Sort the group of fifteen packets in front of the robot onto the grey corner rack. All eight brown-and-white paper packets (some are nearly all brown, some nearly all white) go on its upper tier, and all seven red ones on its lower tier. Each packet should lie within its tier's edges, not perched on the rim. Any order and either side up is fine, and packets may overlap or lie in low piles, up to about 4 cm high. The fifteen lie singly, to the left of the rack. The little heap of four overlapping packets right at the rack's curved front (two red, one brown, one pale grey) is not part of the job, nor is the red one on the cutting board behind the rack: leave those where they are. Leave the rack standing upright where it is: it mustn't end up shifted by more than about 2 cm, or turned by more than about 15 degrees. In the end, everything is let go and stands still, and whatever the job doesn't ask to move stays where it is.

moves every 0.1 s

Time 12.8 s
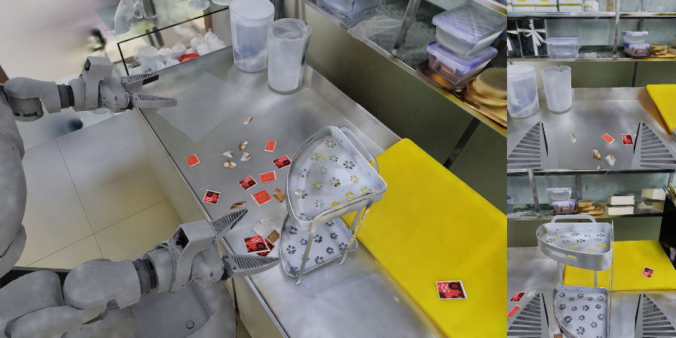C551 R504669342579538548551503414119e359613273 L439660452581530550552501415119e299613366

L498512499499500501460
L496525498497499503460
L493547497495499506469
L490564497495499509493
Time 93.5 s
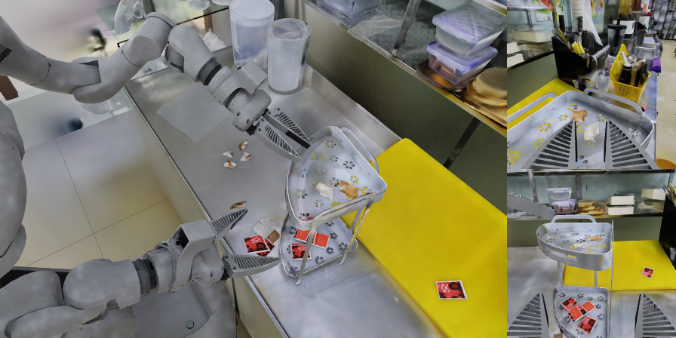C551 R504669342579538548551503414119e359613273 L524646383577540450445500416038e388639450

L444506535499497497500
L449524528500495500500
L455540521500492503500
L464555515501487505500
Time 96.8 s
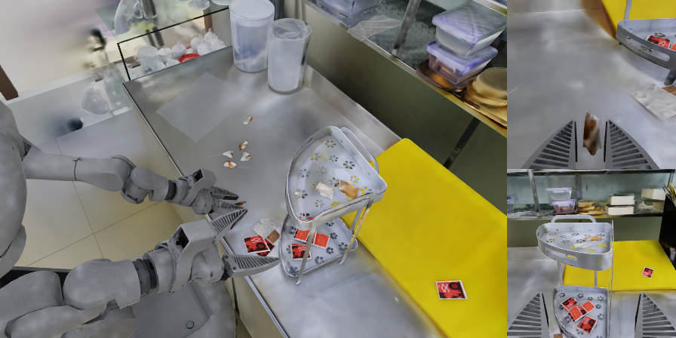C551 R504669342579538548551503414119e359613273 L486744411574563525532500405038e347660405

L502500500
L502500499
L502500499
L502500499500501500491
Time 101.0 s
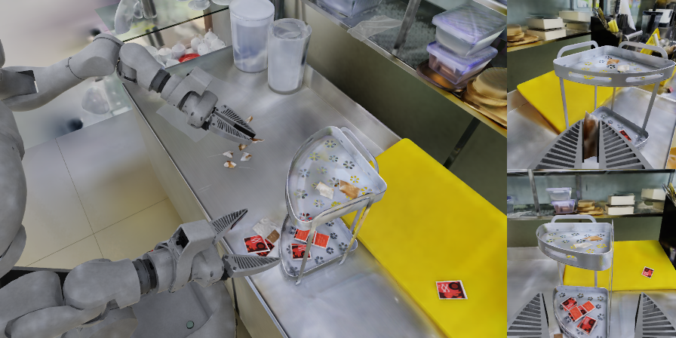C551 R504669342579538548551503414119e359613273 L499664411584542464461499408019e348640446

L525441500500517495500
L533450496500513496500
L543467482501509498500
L552479475502505499500
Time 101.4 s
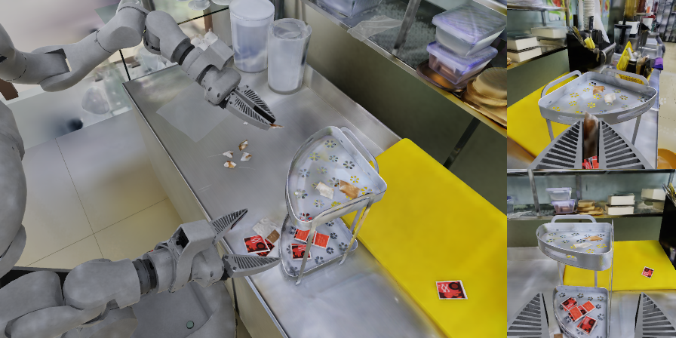C551 R504669342579538548551503414119e359613273 L512650405577539450446499416019e368634456

L559489469502502501500
L564495466503500502500
L559500466503500502500
L554502468503500502500
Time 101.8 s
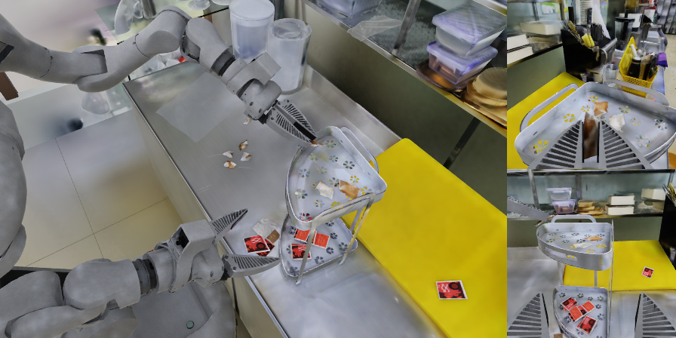C551 R504669342579538548551503414119e359613273 L535652392575544451445500416019e396632453

L544519474504500505500
L536531477505501508500
L526529486505500507500
L519519491504500505500
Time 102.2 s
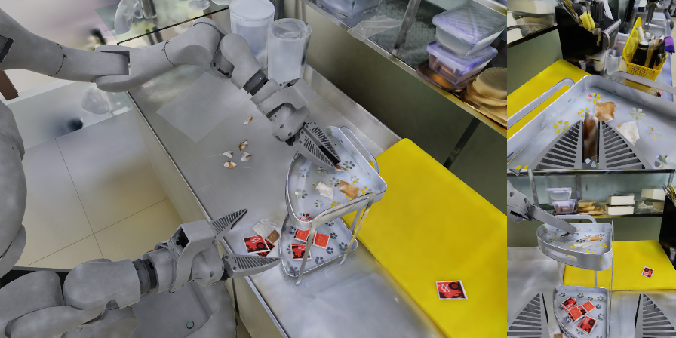C551 R504669342579538548551503414119e359613273 L548663384570554454445500416019e412628448

L509509495502500502514
L503502498501500500511
L501500500501500500506
hold
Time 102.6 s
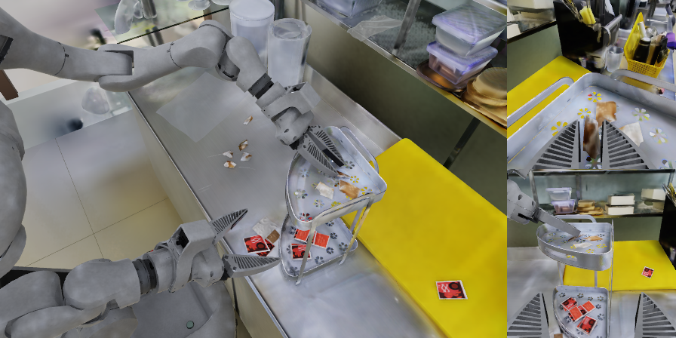C551 R504669342579538548551503414119e359613273 L549664383570555454445500416029e415627447

hold
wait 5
L494492503499500498500
L489482507497500496500
L478471515495500493500
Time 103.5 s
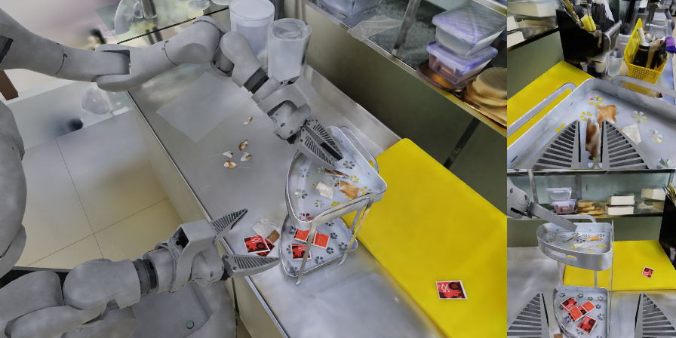C551 R504669342579538548551503414119e359613273 L547658385572551454445501416029e410628449

L469464518494500491500
L459473524495500493516
L452486527496501495516
L447497533497499496509
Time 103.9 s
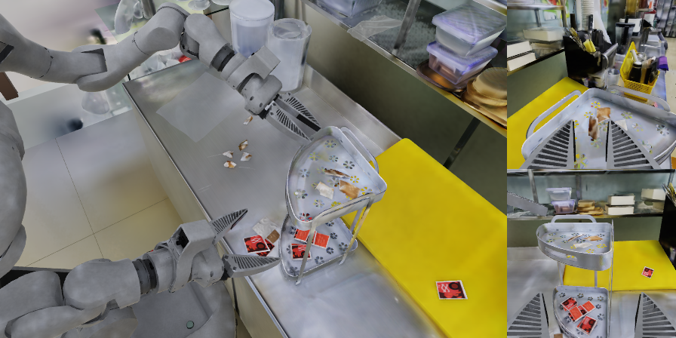C551 R504669342579538548551503414119e359613273 L531647396577540451446501416043e390633454

L443503535497497497500
L448519533499492500500
L456532531500486501500
L466548529500479504500
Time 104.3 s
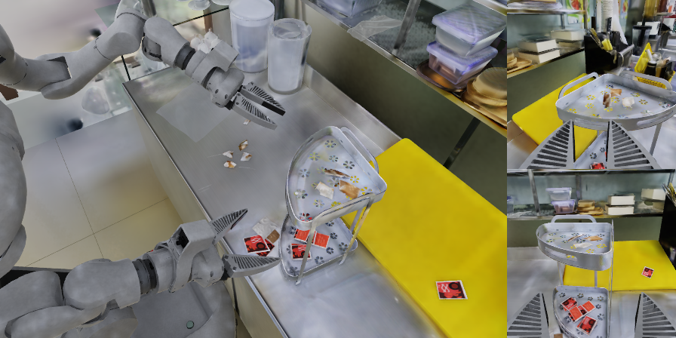C551 R504669342579538548551503414119e359613273 L513653412585538465461502408044e364640451

L473559527500474506500
L478563526499471506500
L481562526498469506500
L482562523497470506500
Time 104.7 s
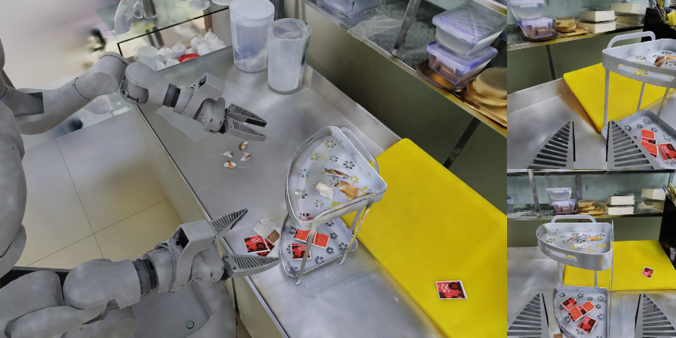C551 R504669342579538548551503414119e359613273 L506677426589545503503502400044e352653431

L483560525497470506500
L484560527497469505500
L485560527496469505500
L485560528495469505500
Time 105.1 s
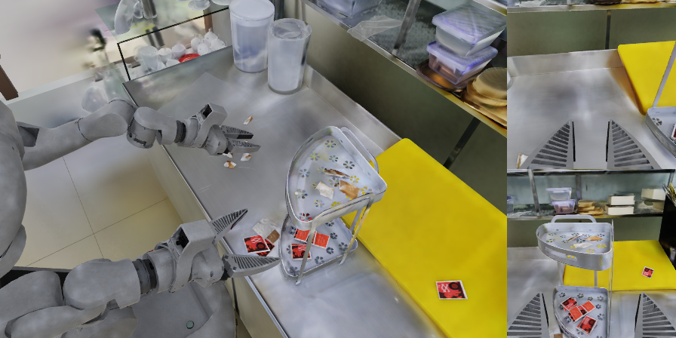C551 R504669342579538548551503414119e359613273 L499701438575553540546502411044e355661407

L486559528495469504500
L487559527495469503500
L488559527495469503500
L490551528495471502500
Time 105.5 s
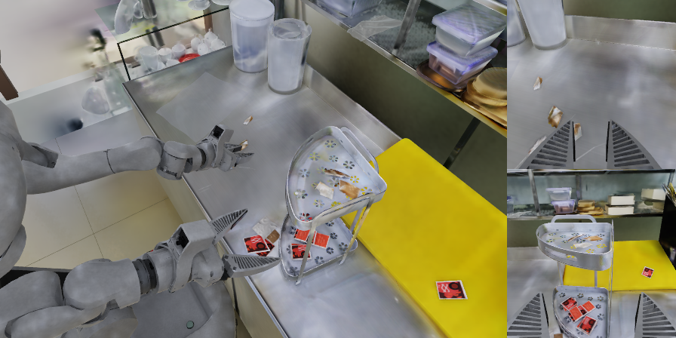C551 R504669342579538548551503414119e359613273 L493723449552559562576502435044e366663392

L492544525496474501500
L496530518497482500500
L500519512498488500500
L500508507499494500500
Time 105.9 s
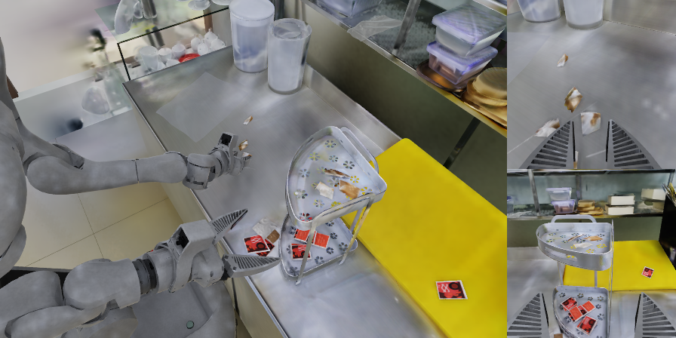C551 R504669342579538548551503414119e359613273 L490738456532563571591501458044e382661390

L501501503e504500506
L499500502e500501505
L499499503
L500499502
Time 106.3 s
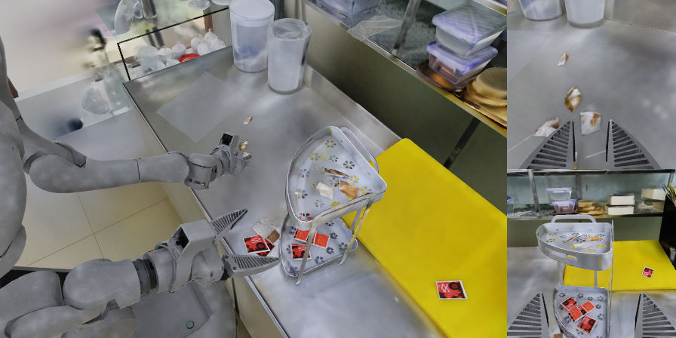C551 R504669342579538548551503414119e359613273 L490738457531563571591501459044e383661391

hold
hold
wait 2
L504506512
L509512523
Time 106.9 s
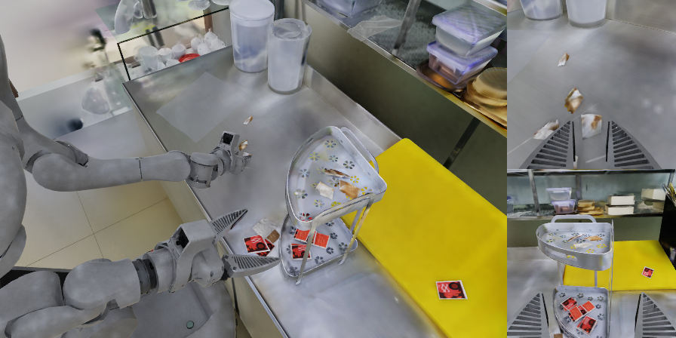C551 R504669342579538548551503414119e359613273 L491740460531563571592501460044e384661392

L509511519
L507507509
L503505503
L501504501
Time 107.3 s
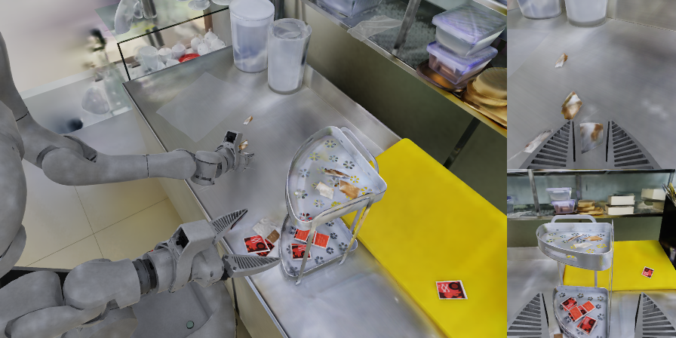C551 R504669342579538548551503414119e359613273 L493743463531563572592501460044e387661396

L501503500e501500508
L501503500e501500509
L500500502
L500500501
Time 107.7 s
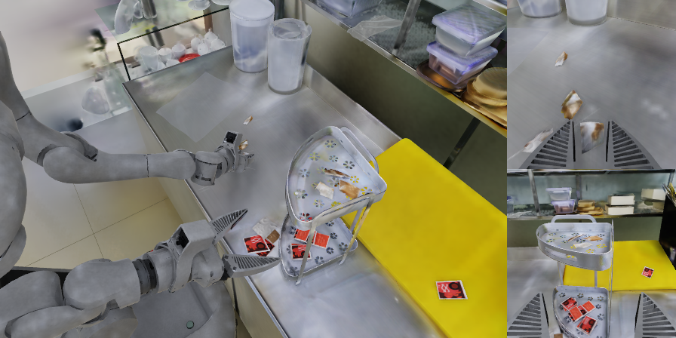C551 R504669342579538548551503414119e359613273 L493744464531563572592501460044e387661398

L501501499500500500493
L501501499500500500493
L501501499500500500491
L500501499500500500495
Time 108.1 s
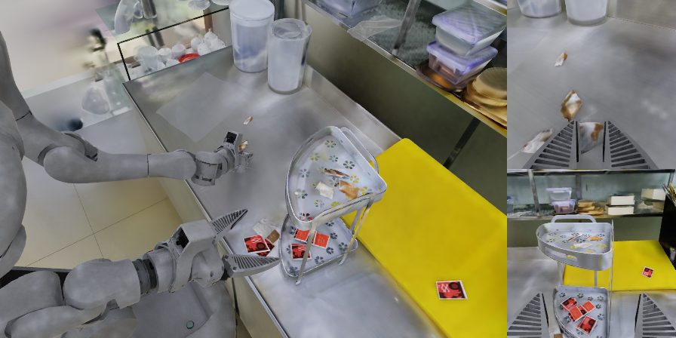C551 R504669342579538548551503414119e359613273 L493744464531563572592501460033e387661398

L500501499500500500483
L500501499500500500485
L500501499500500500489
L501501499500500500492
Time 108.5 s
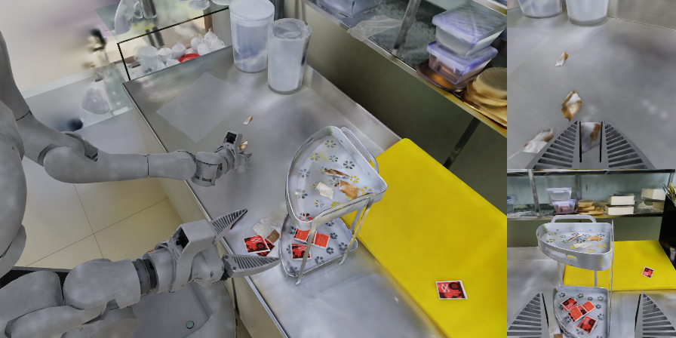C551 R504669342579538548551503414119e359613273 L493744464531562572592501460026e387661398

L501501499500500500492
L501501499499500500492
hold
hold
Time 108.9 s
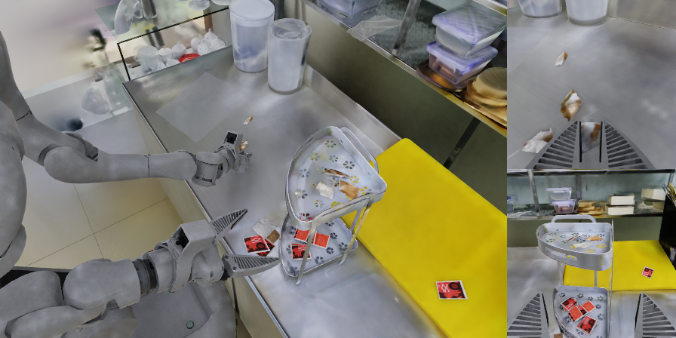C551 R504669342579538548551503414119e359613273 L493744464531563572592501460025e387661398

L499492499
L499483497
L496476496
L496473494
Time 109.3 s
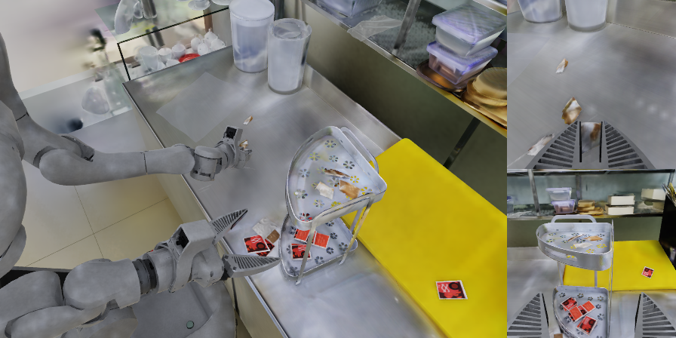C551 R504669342579538548551503414119e359613273 L493736463531563571592500460025e385661396

L496484496
L498495498
L498500500
hold
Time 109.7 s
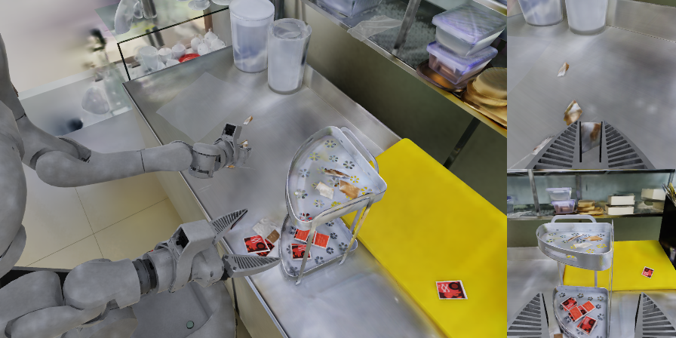C551 R504669342579538548551503414119e359613273 L493734462531563571592500460025e384661395

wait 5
L502490494502506500507
L505480488502511499500
L508464479503519498500
L511451471504526497500
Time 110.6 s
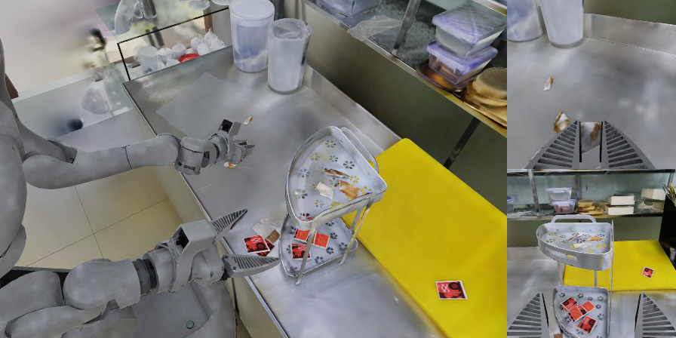C551 R504669342579538548551503414119e359613273 L496722455547559566582500442026e374663396

L511446467505530497500
L511445467505531497500e460499524
L512443466504531496500e467495532
L511443468504530496500
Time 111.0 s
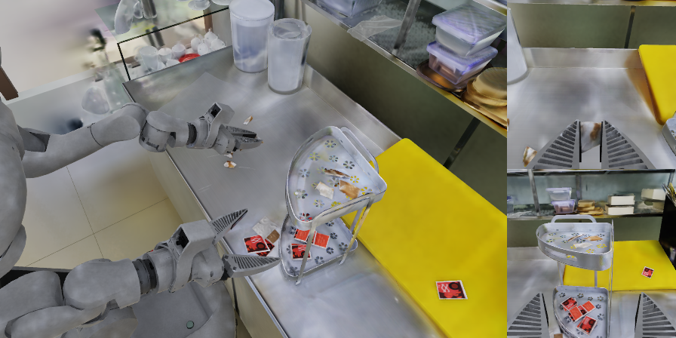C551 R504669342579538548551503414119e359613273 L502698440574553541549499413026e359662408

L512441469504530495500
L514439470503531494500
L515438471503531494500
L515438471503530494500
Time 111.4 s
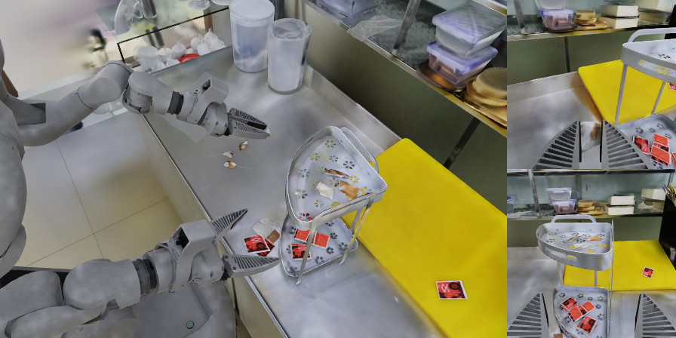C551 R504669342579538548551503414119e359613273 L508675426589545505506499400027e356654430

L517437471502530494507
L518437472501530493500
L525445475501526495500
L533452475501522496500
